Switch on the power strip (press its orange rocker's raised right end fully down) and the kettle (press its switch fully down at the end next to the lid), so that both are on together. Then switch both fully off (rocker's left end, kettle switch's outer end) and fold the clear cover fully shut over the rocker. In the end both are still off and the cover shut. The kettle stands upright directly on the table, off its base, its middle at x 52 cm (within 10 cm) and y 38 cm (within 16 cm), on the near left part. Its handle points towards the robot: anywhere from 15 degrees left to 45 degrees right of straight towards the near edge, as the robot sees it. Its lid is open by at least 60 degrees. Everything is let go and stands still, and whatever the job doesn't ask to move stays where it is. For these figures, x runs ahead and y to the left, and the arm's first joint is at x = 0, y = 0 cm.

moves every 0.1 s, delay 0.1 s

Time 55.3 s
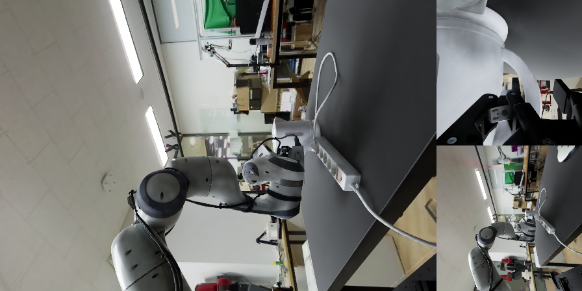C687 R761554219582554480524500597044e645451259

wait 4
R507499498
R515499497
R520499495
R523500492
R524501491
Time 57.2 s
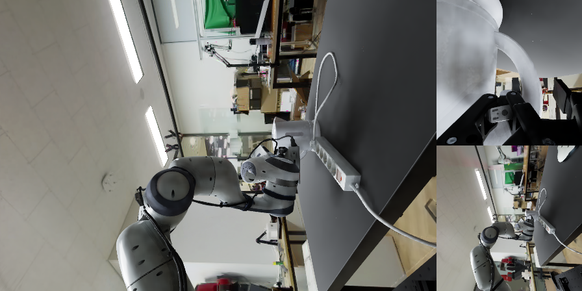C687 R770552218582555481522500597044e646454258

R509505493
R507505493
R505505493
R503504495
R502502497
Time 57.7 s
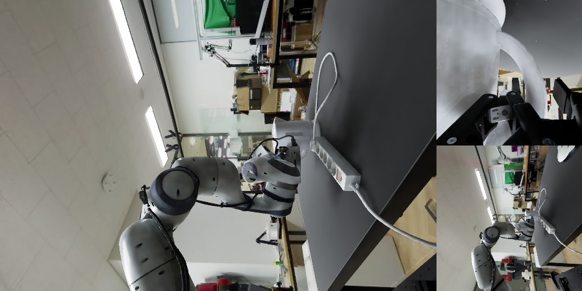C687 R772553216582554480524500597044e647456257

hold
hold
hold
hold
R500499500500500501460
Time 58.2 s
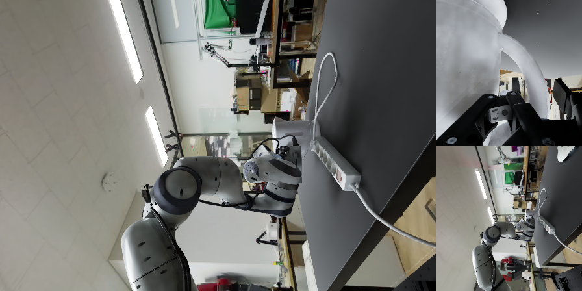C687 R772554216582554480524500597044e647457257

R500499500500500501460
R500499500500500501460
R499499501500500501472
R498500502501500501472
R498500502501500501473
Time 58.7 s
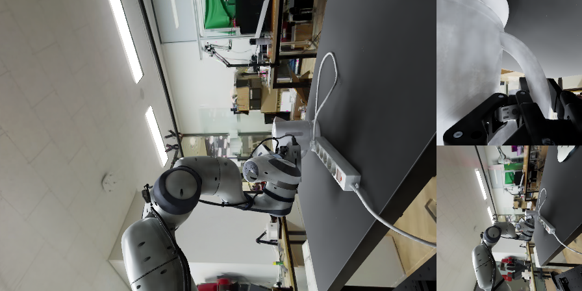C687 R773553216582554479524501597027e647457257

R498500502
R498500502
R498500502
R498500502
R498494502
R498487502
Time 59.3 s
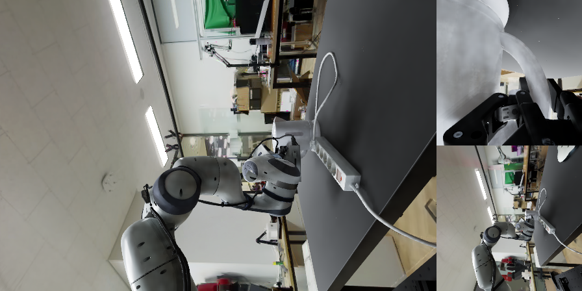C687 R773553216581555480524501597027e647456257

R498476502
R498467503
R497456504
R497445503
R496451500497499498490
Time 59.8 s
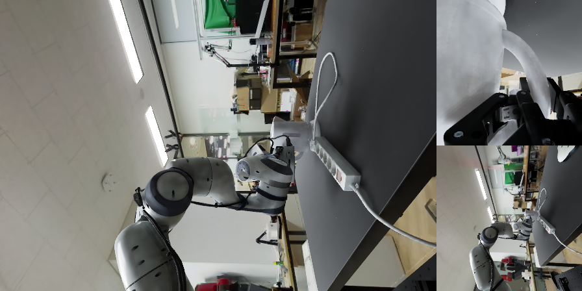C687 R773548216580557481525498597026e646452259

R496462499497499498490
R496475499497499497490
R497483500497499497490
R499485499497499496490
R500484498496499496490
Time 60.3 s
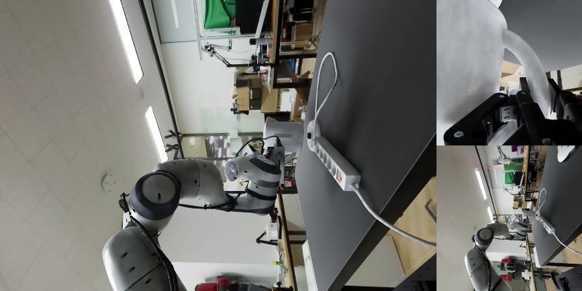C687 R772541217579558481525498597026e643446261

R501483497496499496490
R501486498496499497490
R500491500497499498490
R499496501
hold
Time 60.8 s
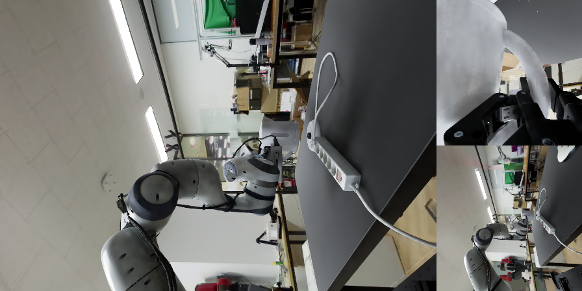C687 R773537216581554480525499597026e642445261

hold
hold
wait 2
R498501511500496500490
R495501523500492500490
R491501536501489500490
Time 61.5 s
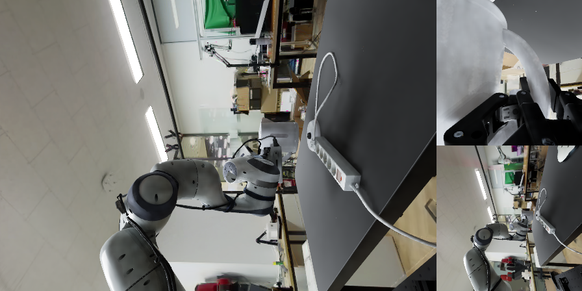C687 R772537218582554482521502598026e640445261

R488502544502487500490
R489503543503488500490
R490503544503487500490
R491503545503486500490
R493502542502487499490
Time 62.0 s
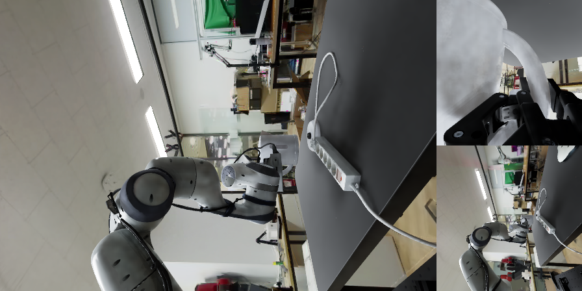C687 R767537234583555495505502600026e632445259

R493502542503487498490
R494503543503486498490
R495502542503487498490
R496502542503487497490e465540484
R495503544503487496490
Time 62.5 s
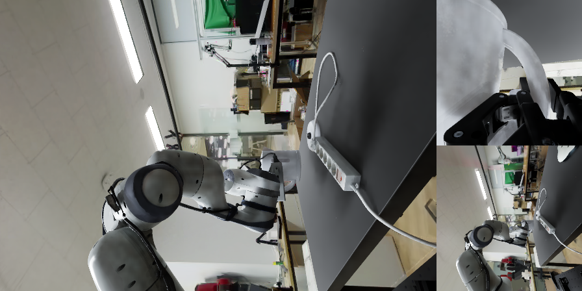C687 R763538250581557510487502599026e620450255

R496504542503487497490
R496505545504487497490
R496504546504486497490
R496503544505487496490
R496503545505487496490
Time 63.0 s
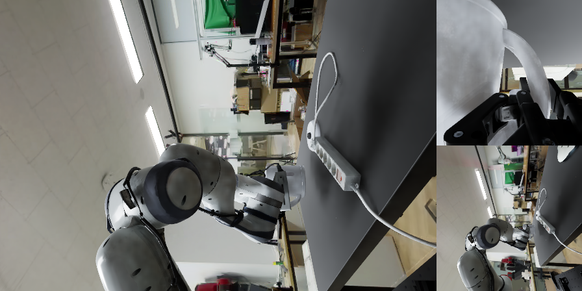C687 R759543266578558523470502595026e611460253

R496502547505487496490e480545494
R496502545505487496490
R496501548505486496490
R495501550505486497490e489536497
R496499548505487497490e492532498
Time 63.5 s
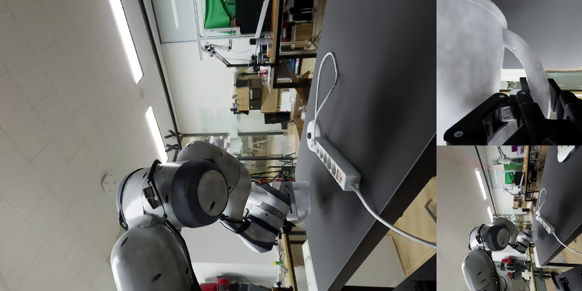C687 R755547281572558537453502588026e606470251

R497505542506489497490
R499510535506491498490
R500513529506493498490e503526498
R502510522507496498490e504521498
R504510518507498498490
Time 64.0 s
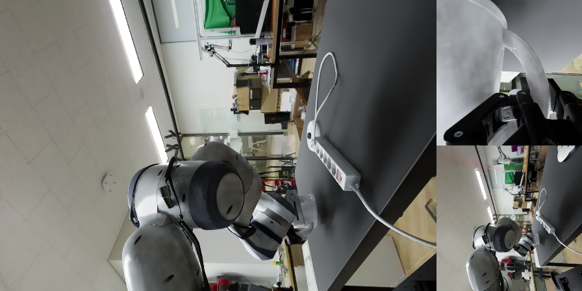C687 R752552292568558545442504582026e605476251

R507509515507499499490
R509508514506500498490
R510507513506500498490
R512507512506500498490
R512507511506500498490
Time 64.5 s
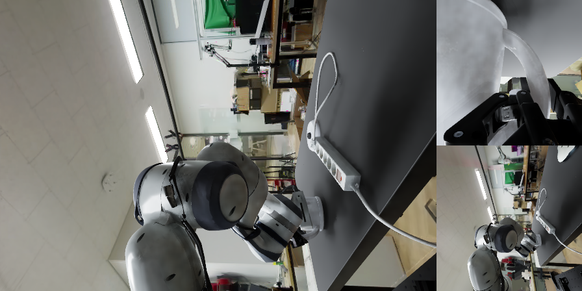C687 R751557294567558547441503581026e605478251

R513508509506501498490
R513509509506501498490e514514497
R513508509506501499490e513513498
R512507509506500500490
R511506509506500501490
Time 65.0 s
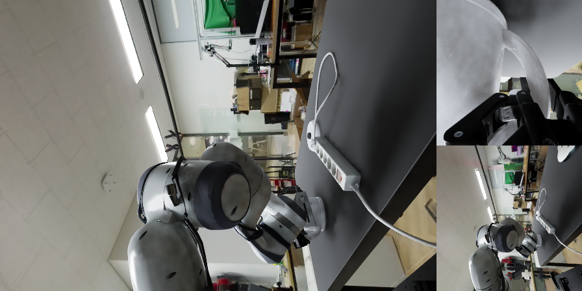C687 R751558294568557547441505581026e606479250

R510505509506500501490
R510505509506500501490
R510505509506500501490
R509504509506500501490
R507504508505500501490
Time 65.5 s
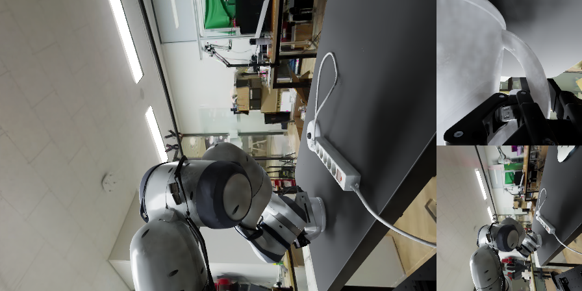C687 R753558295568555548441503581026e607480250

R504504506504500501490
R500505504
R497505502e501499500
R495506501e501496500
R495506501
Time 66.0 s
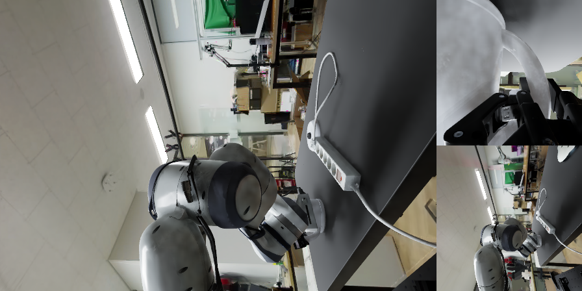C687 R755558296569552550441501581026e609483250

R494505501500500503490
R494505500500500503490
R494505500500500503516
R494505500500500503516
R494505500499500503516
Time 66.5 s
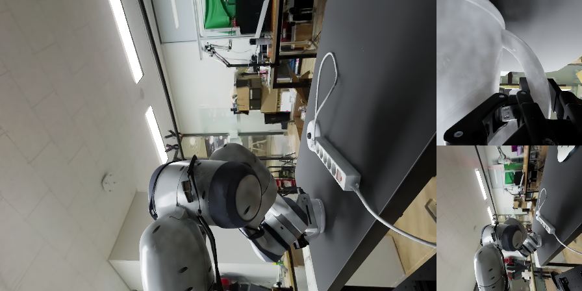C687 R755558296569552550441501581029e609483250

R495504499499500502510
R497500497
R498498496
R498498496
R498498496
R498498496
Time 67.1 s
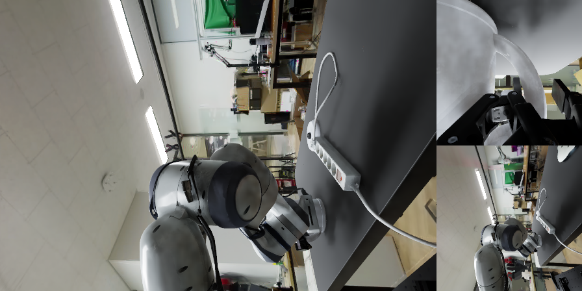C687 R754560297568553551441499581042e609483250

R499497497
R499497499
R499497501
R499497503
R500498504
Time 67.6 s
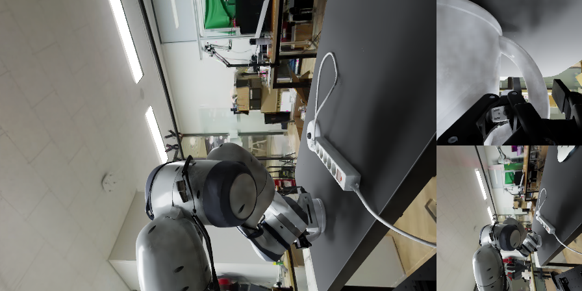C687 R754560295568555549441500581042e609481250

R500499504
R500499502
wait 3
R495496496
R490492492
R482486486
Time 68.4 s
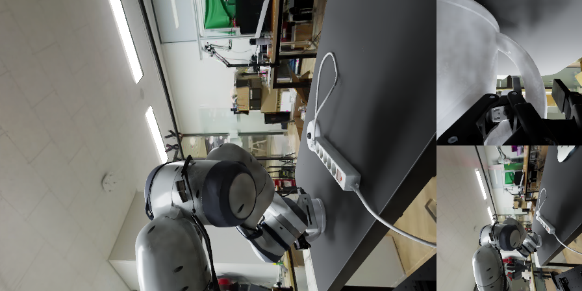C687 R754559296568554549441500581042e607481250

R473481481
R469467478499499502509
R468455478498499502509e451471515
R476454480493497508509
R483459483489496513500
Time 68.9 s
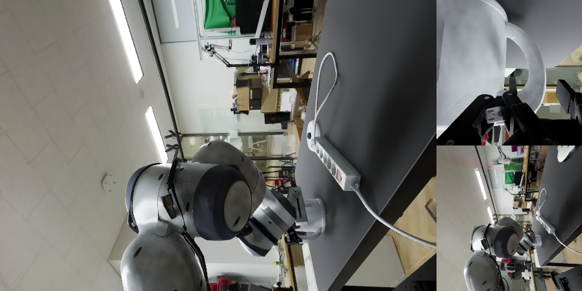C687 R747547288568555548442500582051e598474253

R490467484485496519500
R496471483483496522500
R501475481482497523500
R506478477481497522500
R521481470482498520500
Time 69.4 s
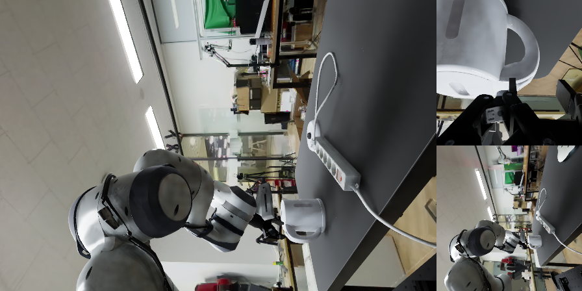C687 R745535286552575541438500578051e600454258

R533483466484499518500
R536485468488500514500
R542487469489500513500
R544490470491500512500
R543493470492500511500
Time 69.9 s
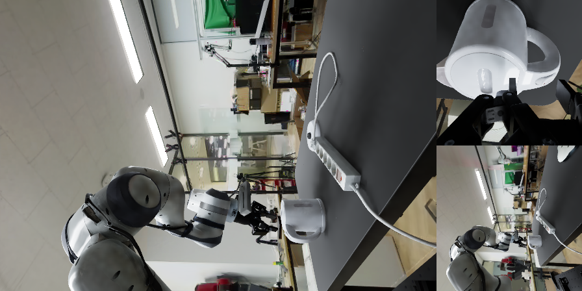C687 R754531280534590526435502576051e619437263

R534495473495500508500e546494510
R530496475496500508500e540496509
R523497475496500507500
R520497476497500507500
R518498478498500506500
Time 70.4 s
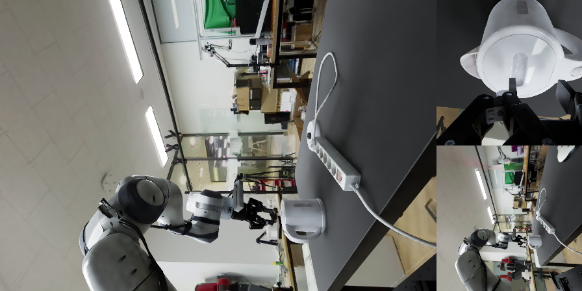C687 R766530275524595518434502575051e635434266

R515499481499501506500
R512500482500501505500
R510500483500501505500
R508500484500501505500
R508501484501501505500
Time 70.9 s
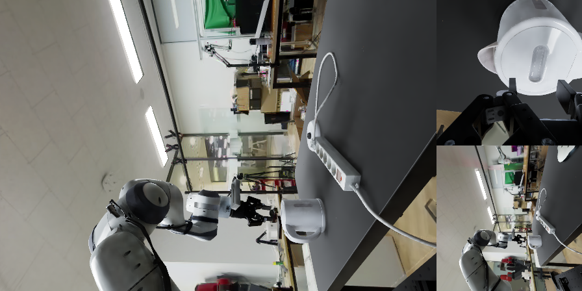C687 R772529273520597514434503575051e643434268

R507501485501501504500
R504502486501501504500
R501503487502501503500
R498504487502501503500
R497504487503501503500
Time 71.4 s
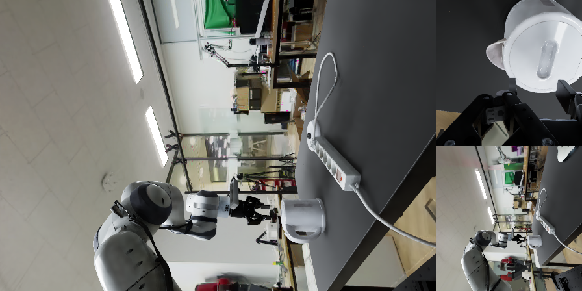C687 R775528272518598512434503575051e646435269

R497504488503501503500
R497504488503501503500
R498503491503500502500
R500503495
R501502499
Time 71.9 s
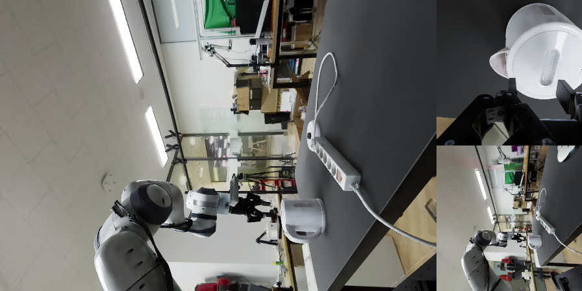C687 R773528268515598512435501576051e647435269

R502502502
R502502504
R502502503
R501502502
hold
